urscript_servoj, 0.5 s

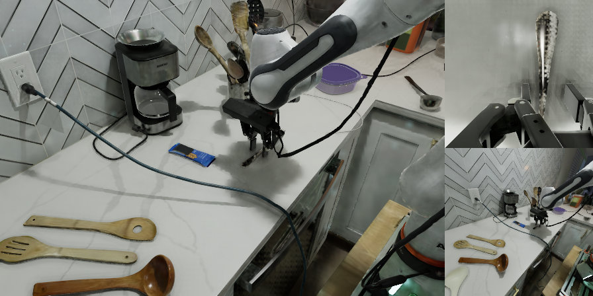R joints -26 -6 28 -143 6 138 85, 462 12 14, 0 0 -100, 100 3 0, 40. Camera 2 641 614, 55 -57 -61, -72 -70 1
servoj([-0.4572, -0.1023, 0.4834, -2.4944, 0.0969, 2.4172, 1.4805])
rq_move(138)

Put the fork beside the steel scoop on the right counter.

servoj([-0.4582, -0.0979, 0.4830, -2.5113, 0.0947, 2.4380, 1.4872])
rq_move(255)
